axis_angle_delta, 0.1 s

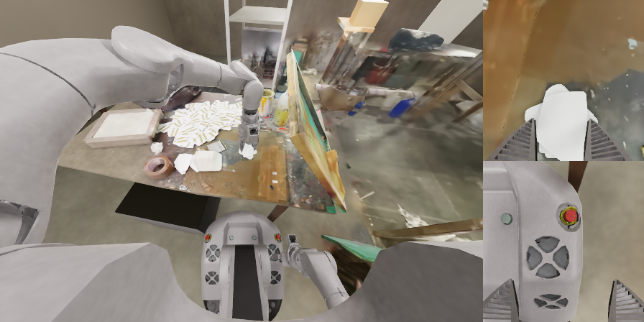R 42 -229 -330, 4 0 -100, -1 -100 0, 119. L 535 -22 30, 0 -1 -100, -16 99 -1, 64. Base. Head 0 55. Camera 52 24 609, 57 -1 -82, -1 -100 1

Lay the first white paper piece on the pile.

right position: 0.0 0.0 0.0; rotation: -0.36 0.84 -0.40 0.1
left position: -0.1 0.3 -0.6; rotation: 0.92 0.24 0.32 0.4; gripper: 6.0
base: 0.0 0.0 0.0
head: 0.0 -0.2
